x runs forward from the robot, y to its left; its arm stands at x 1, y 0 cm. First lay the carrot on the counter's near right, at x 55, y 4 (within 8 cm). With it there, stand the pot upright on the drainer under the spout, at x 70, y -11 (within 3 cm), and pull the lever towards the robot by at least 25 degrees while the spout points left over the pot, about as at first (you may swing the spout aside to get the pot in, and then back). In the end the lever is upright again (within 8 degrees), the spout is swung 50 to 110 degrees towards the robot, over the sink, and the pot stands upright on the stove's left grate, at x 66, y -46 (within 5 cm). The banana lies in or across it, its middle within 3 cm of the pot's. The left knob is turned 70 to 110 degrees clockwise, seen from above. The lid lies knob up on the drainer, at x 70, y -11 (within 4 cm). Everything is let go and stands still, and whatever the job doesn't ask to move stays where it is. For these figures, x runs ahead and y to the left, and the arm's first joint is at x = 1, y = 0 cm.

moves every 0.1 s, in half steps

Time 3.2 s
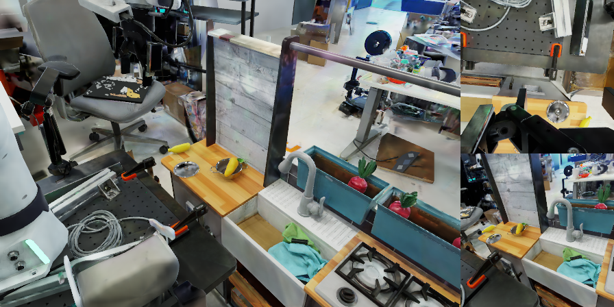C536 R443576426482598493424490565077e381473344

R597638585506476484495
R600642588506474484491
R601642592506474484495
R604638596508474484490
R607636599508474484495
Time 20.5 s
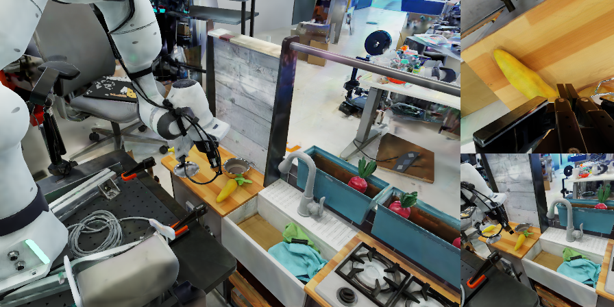C536 R489670456525597506477500597006e426515420

R483464566498506500537
R476452593497504503528
R473454599497504503540
R477460596497504505537
R489482563499506504529
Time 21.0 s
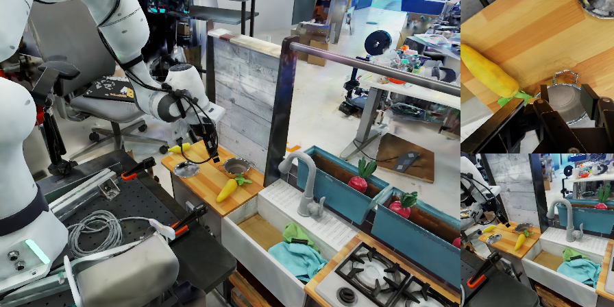C536 R484664472525597506477500597041e416515423

R500500533499506502521
R508510508497506503513
R510512500497504503505
R506510500
R505506503
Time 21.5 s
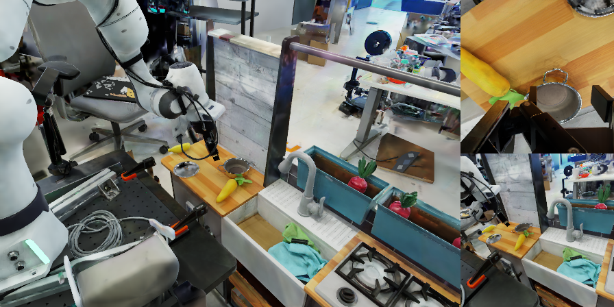C536 R485664474525597505478500598058e415515424

R503504505
R503502505
R503502503
R502502501
hold
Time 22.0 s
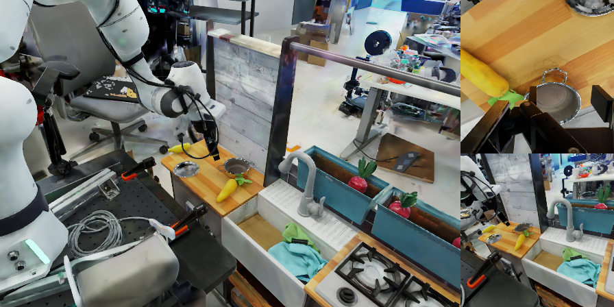C536 R485664474523597504479501598058e415516424

hold
hold
hold
R506522500500504500500
R513546503500508500500
R517566504500510498500
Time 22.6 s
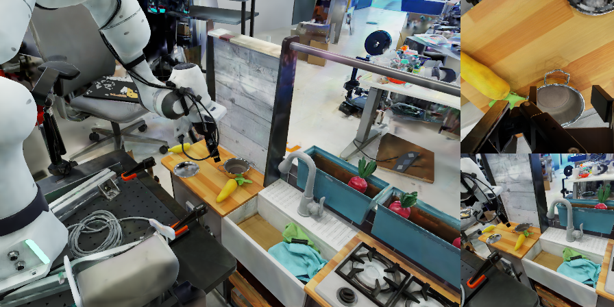C536 R486667474523597503482501598058e415518425

R518574506500510498500
R516572508502508500500
R513556511
R512544514
R510534514
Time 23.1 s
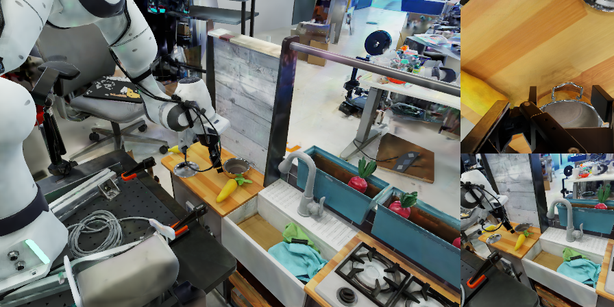C536 R488678473523597501486503599058e418528429

R508526515
R505524513
R503522514
R503520512
R503518512
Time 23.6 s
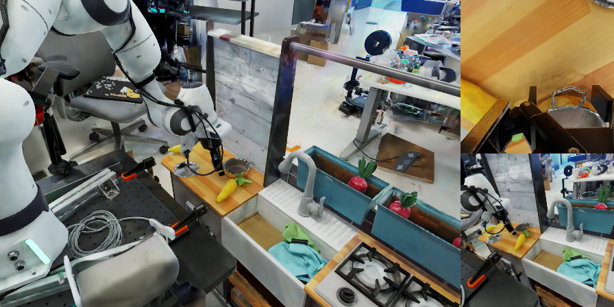C536 R490682474523597501486503599058e419532429

R502518510
R502514510
R500508510
R500504510
R499502511
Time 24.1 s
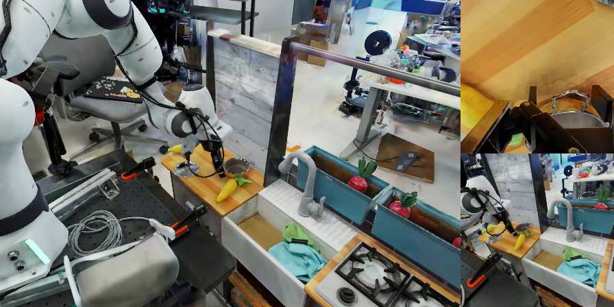C536 R490683474523597501486503599058e420534430

R499500511
R498502509
R500502506
hold
hold
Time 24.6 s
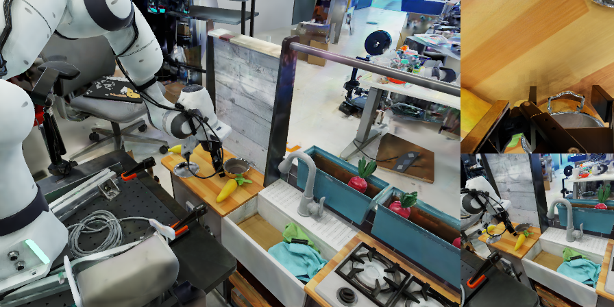C536 R490684475524597503486500599058e421534429

hold
hold
hold
R498498499498500500460
R498498499498500500460
